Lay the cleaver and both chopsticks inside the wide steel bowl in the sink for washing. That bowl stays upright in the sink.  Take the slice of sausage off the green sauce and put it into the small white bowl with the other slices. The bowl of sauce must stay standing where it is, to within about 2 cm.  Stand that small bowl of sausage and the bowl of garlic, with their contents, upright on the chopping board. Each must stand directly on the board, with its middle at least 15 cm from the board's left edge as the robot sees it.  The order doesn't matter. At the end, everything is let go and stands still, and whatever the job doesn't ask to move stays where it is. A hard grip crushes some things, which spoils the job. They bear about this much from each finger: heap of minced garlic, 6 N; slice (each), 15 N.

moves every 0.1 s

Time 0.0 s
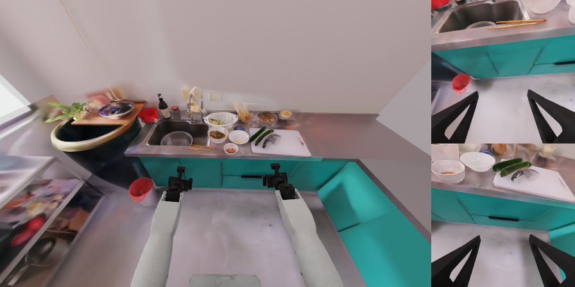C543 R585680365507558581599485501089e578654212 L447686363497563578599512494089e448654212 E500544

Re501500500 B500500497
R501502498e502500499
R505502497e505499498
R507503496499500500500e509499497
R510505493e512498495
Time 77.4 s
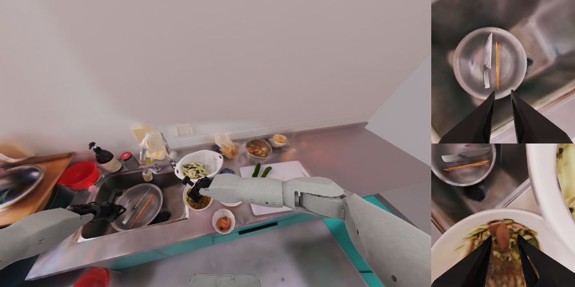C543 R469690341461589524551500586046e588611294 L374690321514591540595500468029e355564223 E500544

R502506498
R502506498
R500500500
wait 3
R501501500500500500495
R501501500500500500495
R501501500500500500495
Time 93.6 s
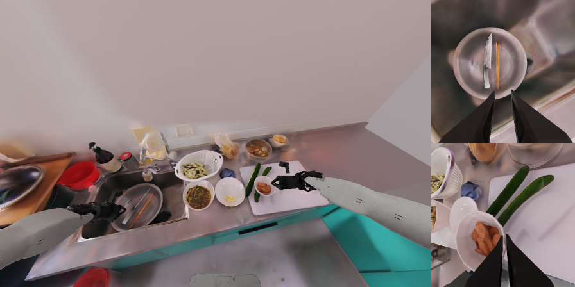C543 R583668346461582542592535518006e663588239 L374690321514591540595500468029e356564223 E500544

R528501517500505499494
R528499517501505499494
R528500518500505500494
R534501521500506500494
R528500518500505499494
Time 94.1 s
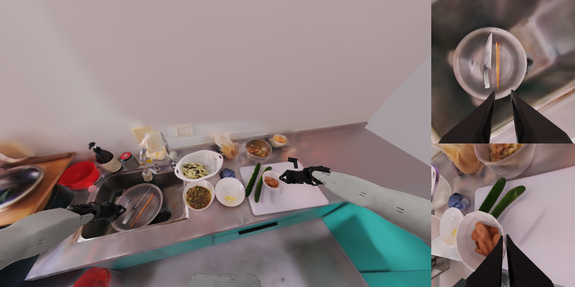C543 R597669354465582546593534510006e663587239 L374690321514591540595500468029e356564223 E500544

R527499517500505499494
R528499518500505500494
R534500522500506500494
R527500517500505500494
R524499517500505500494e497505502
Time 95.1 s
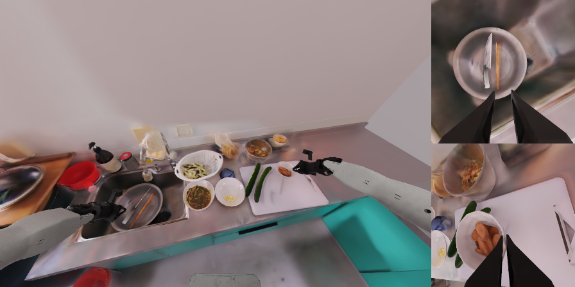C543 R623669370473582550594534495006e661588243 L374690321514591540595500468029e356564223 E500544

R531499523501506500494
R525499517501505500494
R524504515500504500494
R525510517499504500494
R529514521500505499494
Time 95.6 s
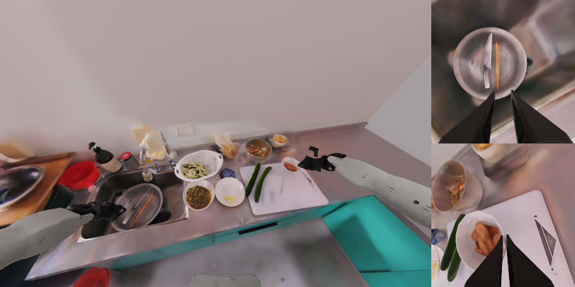C543 R635671377477582552593534488006e659590247 L374690321514591540595500468029e356564223 E500544

R521509515500503500494
R514514510
R510518507
R510520507
R508517505
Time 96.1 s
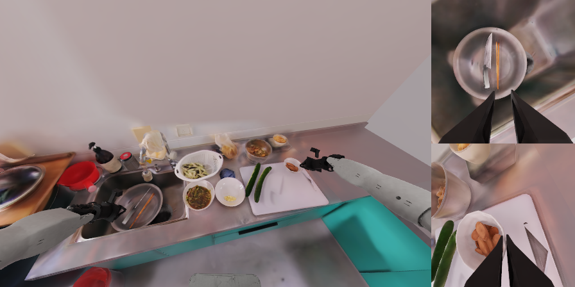C543 R644679382478582553593534486006e655594252 L374690321514591540595500468029e356564223 E500544

R506509505
R505506505
R504507504
R504508503
R503507501
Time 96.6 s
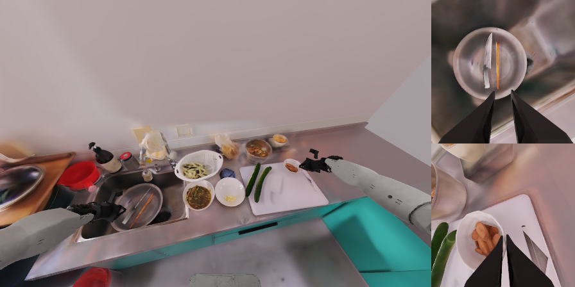C543 R645682383478582553593534486006e653596254 L374690321514591540595500468029e356564223 E500544

R502507501
R502507501
R502508500
R502507500
R502504500500501500524
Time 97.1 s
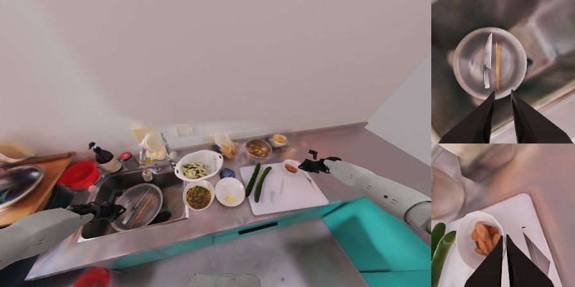C543 R645685384478582553593534486006e651597255 L374690321514591540595500468029e356564223 E500544

R502503499500501499524
R502502499500501499519
R502505496
R503505496
R503504497
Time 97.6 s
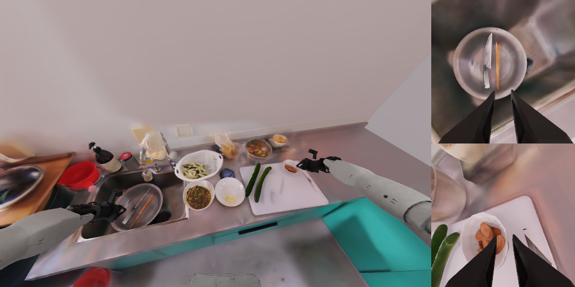C543 R645684385478581554593535486029e651597255 L374690321514591540595500468029e356564223 E500544

R502502498
R501502499
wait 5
R504488500
R507477499
R500468493498495498500
R495463489497491496500
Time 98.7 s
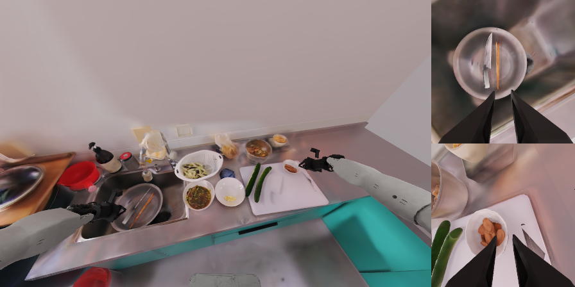C543 R645680382478583552593533487029e654595253 L374690321514591540595500468029e356564223 E500544

R482472486498488494500
R473487483498486492500
R477499484497489494500
R473503482497489494500
R471500482498487492500
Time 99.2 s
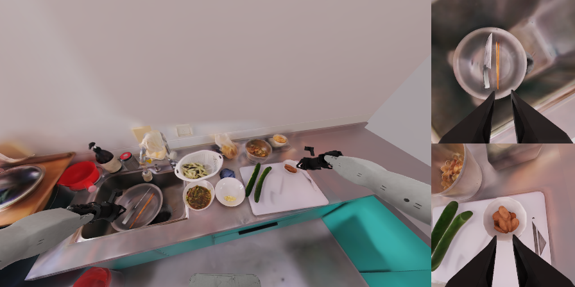C543 R634673375479588543598520507029e658589250 L374690321514591540595500468029e356564223 E500544

R475497486498489495500
R476496487498489495500
R475496485499487492500e504488502
R477495488500489494500e505487502
R475493489501489494500
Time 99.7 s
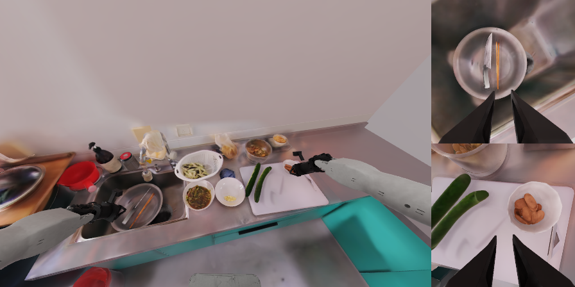C543 R621674367481591535596510527029e660585250 L374690321514591540595500468029e356564223 E500544

R474490489502487492500
R478494488501490494500
R475498485500489494500
R473499482501486492500
R477498486501489494500
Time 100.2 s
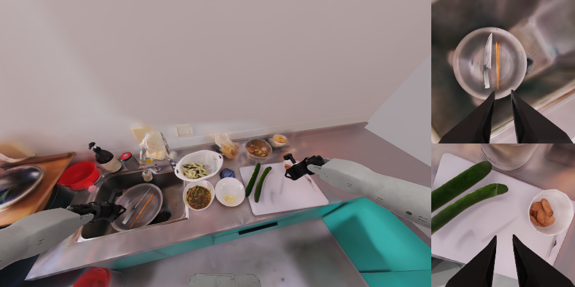C543 R609673360486593534589497546029e660584250 L374690321514591540595500468029e356564223 E500544

R475496487502490495505e502491504
R474497485503487493505e501490505
R477493490503489495500
R474490492504489496500
R473495487505487493500
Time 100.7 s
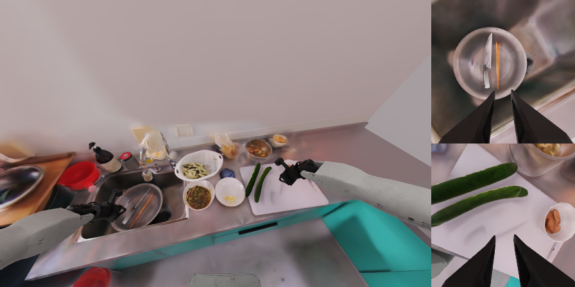C543 R598672355490593536577484562033e661582252 L374690321514591540595500468029e356564223 E500544

R476498487503489495500
R475499484502489496500e499495505
R473498484505486493500e498496506
R476494490504489496500
R472493491505489497500
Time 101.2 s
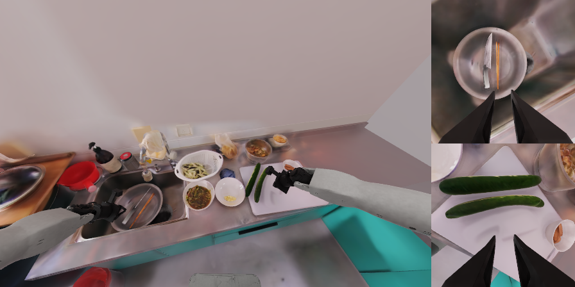C543 R586672347491591540561474575033e660581253 L374690321514591540595500468029e356564223 E500544

R472496487506487494500
R476498486504490496500
R473499484504489497500
R471498484506486495500
R477498487504489497500
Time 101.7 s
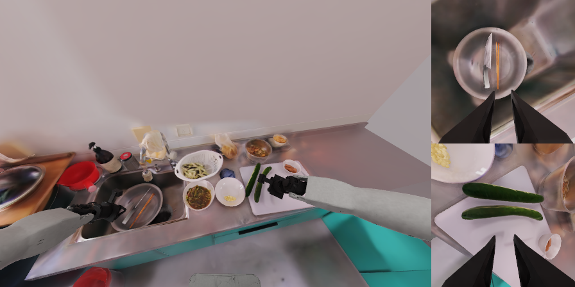C543 R575672341490588546542462582033e659582254 L374690321514591540595500468029e355564223 E500544

R473498486504489499500e497511497
R472497486508486497500e496514496
R477501485506489497500
R473511473501490498500
R469507479505487498500
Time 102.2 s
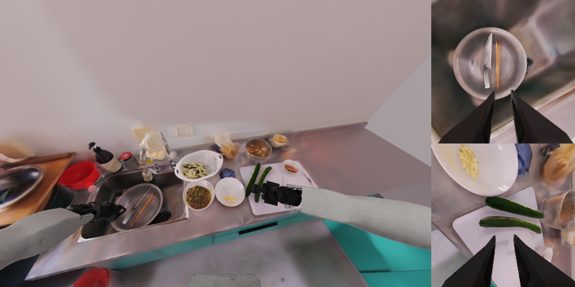C543 R564673335486584552523452585033e658586254 L374690321514591540595500468029e355564223 E500544

R473501486506489499500e495514497
R472501485506489500500e494518495
R470507481507488499500
R473514474503489499500
R469511476503489500500
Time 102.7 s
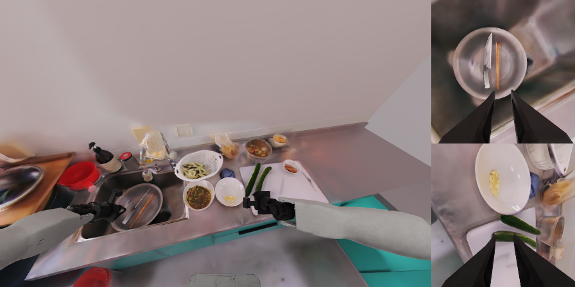C543 R551676327477579557505443582033e655592254 L374690321514591540595500468029e355564223 E500544

R468505484507488500500e491522495
R468506485507488500500e490525491
R469510480506489501500e491525490
R474518472501491501500
R480512479501493501500
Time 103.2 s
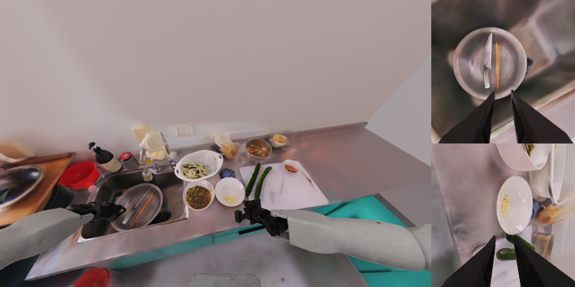C543 R539679321467573560492434575033e651600252 L374690321514591540595500468029e355564223 E500544

R484504491503494500500
R487500498504495500500e495514491
R491500498502497500500e497515487
R493504493501498501500e498513487
R494511486499497500500
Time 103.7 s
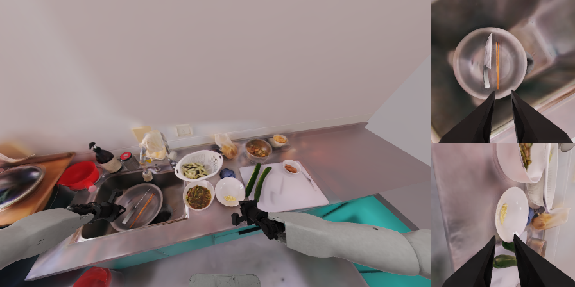C543 R533679319462569562486430570033e649605250 L374690321514591540595500468029e355564223 E500544

R493508489499497500500
R492502496501497501500
R492500498502497501500e497509493
R494501497e497510491
R497503495
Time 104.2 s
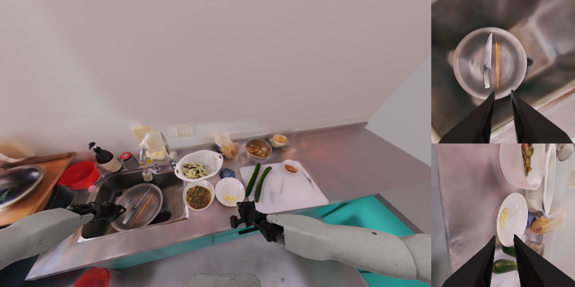C543 R530679318460567562484428568033e648607248 L374690321514591540595500468029e355564223 E500544

R498506491
R499502497
hold
hold
R497507503
R495515506
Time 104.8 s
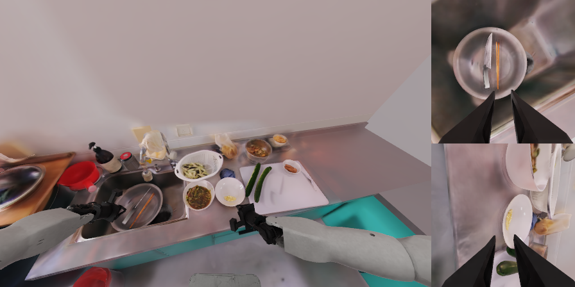C543 R530683317460569561484429569033e647608248 L374690321514591540595500468029e355564223 E500544

R494517508
R494515508
R495513509
R495512510e491511500
R496511510e491510499
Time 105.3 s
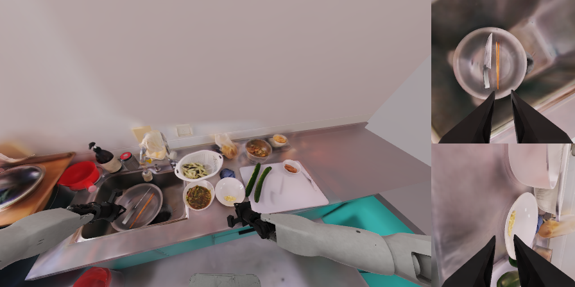C543 R528689323460568561484429569033e643612249 L374690321514591540595500468029e355564223 E500544

R496512508
R497508503499499500467
R498503500500500500467
R499500499500500500481
R499501497
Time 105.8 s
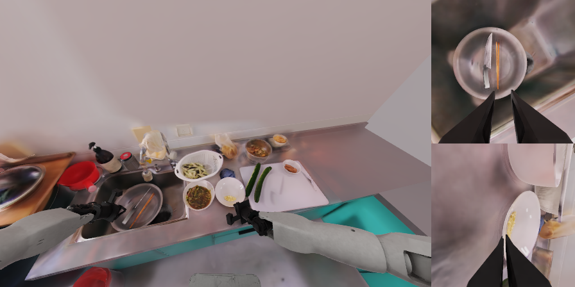C543 R528691325460568561484429568003e642614250 L374690321514591540595500468029e355564223 E500544

R499501498
R499501497
R503491498
R507480499
R510468502
R515459509503500500497
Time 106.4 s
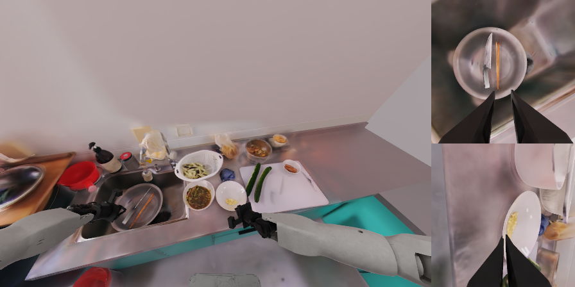C543 R530688319460573555482435574003e645611249 L374690321514591540595500468029e355564223 E500544

R510464516506501501497
R503474517507501502497
R498486512505500501497
R496491506504499501497
R496489508504499502497
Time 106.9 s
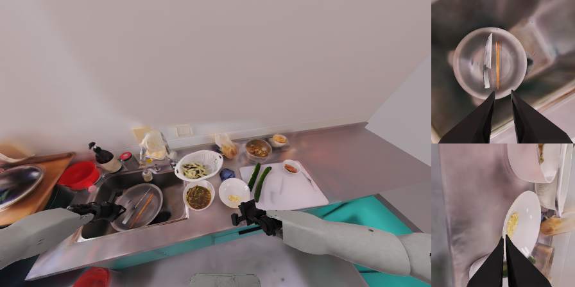C543 R533684321461573557483434573003e648608248 L374690321514591540595500468029e355564223 E500544

R496486511505500502497
R497489509504500501497
R499494505
R499497501
R499498500
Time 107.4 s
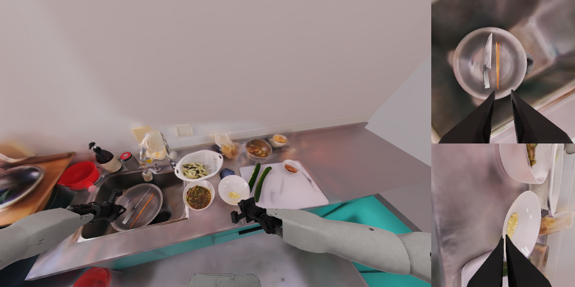C543 R532681323460570559483431570003e648608249 L374690321514591540595500468029e355564223 E500544

hold
hold
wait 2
R510493502
R519485502
R530481503500502500497
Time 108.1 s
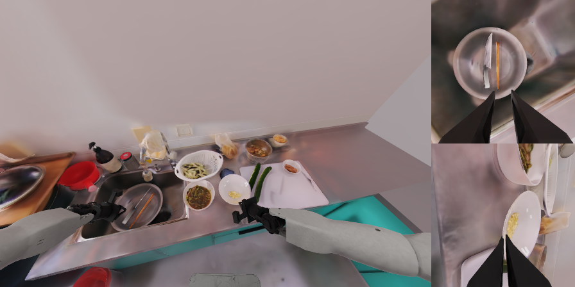C543 R535677323459569559484430570003e650605247 L374690321514591540595500468029e355564223 E500544

R539484506500504499497
R541486504500504499497
R526492500
R526496501499504500497
R531498502499507500497
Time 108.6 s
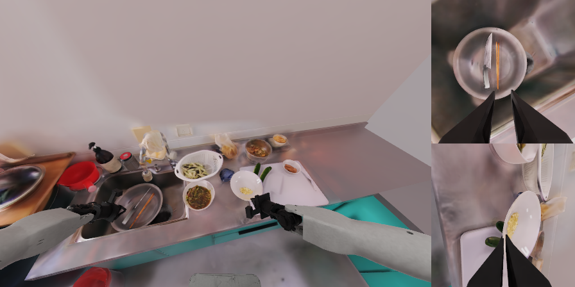C543 R549671325463569562488430571003e658596241 L374690321514591540595500468029e355564223 E500544

R538497501500508500497
R533501500499507499497
R534505499498507499497
R535504500499508500497
R539503501499509500497e510490480
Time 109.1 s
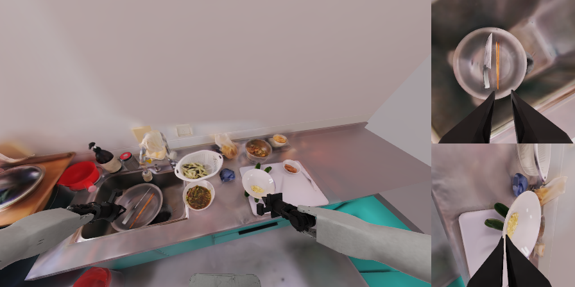C543 R565670326471568567498430571003e663590234 L374690321514591540595500468029e356564223 E500544

R534505500499508498497e508493483
R533508497499508498497
R535509496497509500497
R540506499498510500497
R536503503500507498497
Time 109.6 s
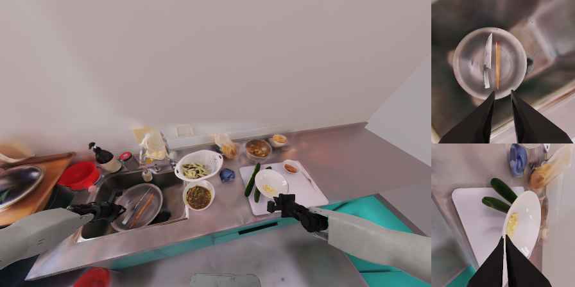C543 R580671326481569570508430571003e666585227 L374690321514591540595500468029e356564223 E500544

R534508502500506498497
R535514500499507500497
R539518500498508500497
R532514499498506498497
R524516500499503498497
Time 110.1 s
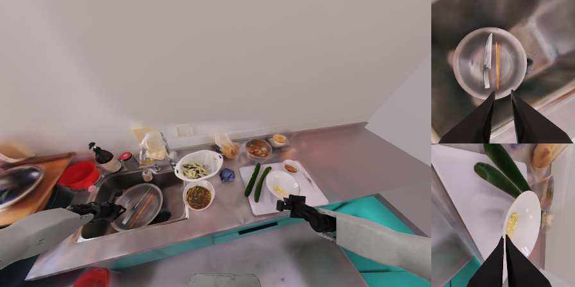C543 R594676327488570571514431571003e668582224 L374690321514591540595500468029e356564223 E500544

R516518501
R516521500
R514521498
R508514497
R506511498
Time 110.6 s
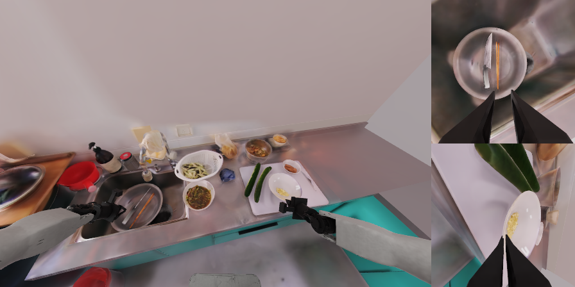C543 R599683327489570571514430570003e668584223 L374690321514591540595500468029e356564223 E500544

R505510499
R506511499
R505510498
R504510498
R503510499
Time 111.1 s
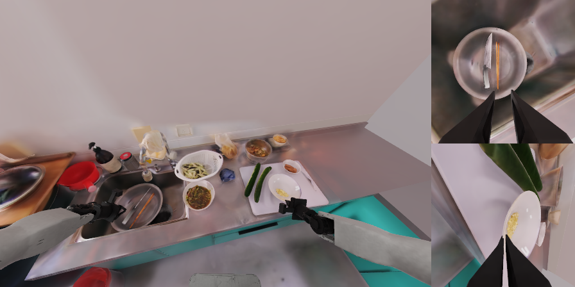C543 R600686327489569571514430570003e667585224 L374690321514591540595500468029e356564223 E500544

R503511498
R503509497
R503506497499500500534
R504504498500501500534
R504506496498501500525
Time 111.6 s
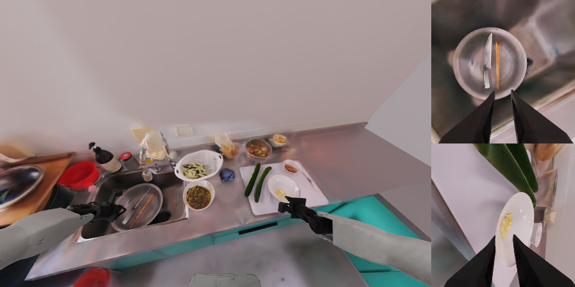C543 R600685330488566574514427567033e667586224 L374690321514591540595500468029e356564223 E500544

R504511491495501500506
R504511490495501500500
R504508493497501500500
R503506496
R503504498
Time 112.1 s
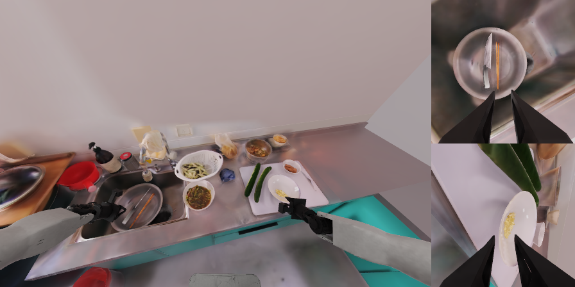C543 R600686329489568573514429569035e667586224 L374690321514591540595500468029e356564223 E500544

R502502498
hold
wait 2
R498492492
R497485485
R496474474
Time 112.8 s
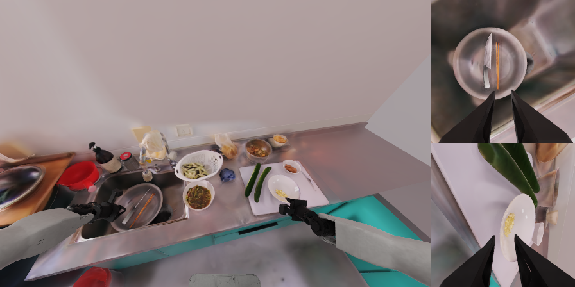C543 R599684326488568572515429569035e667584223 L374690321514591540595500468029e356564223 E500544

R497469468
R498474472
R500481479
R502491490
R501497496
